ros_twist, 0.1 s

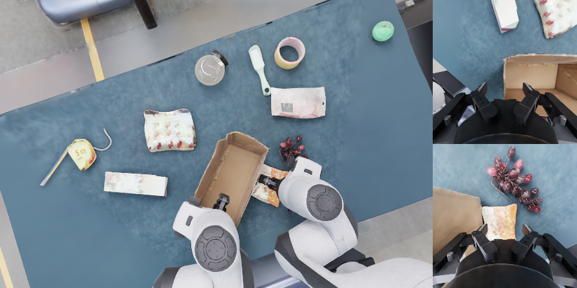R 365 -117 47, 4 5 -100, -64 -76 -6, 85. L 346 95 134, -2 2 -100, 76 -65 -3, 85. Camera 483 48 952, 7 -3 -100, -30 -95 0

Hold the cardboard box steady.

right_twist: {linear: {x: 0.001, y: 0.003, z: -0.006}, angular: {x: 0.00, y: 0.00, z: 0.00}}
right_gripper: {position: 0.085}
left_twist: {linear: {x: 0.000, y: 0.000, z: 0.000}, angular: {x: 0.00, y: 0.00, z: 0.00}}
left_gripper: {position: 0.085}
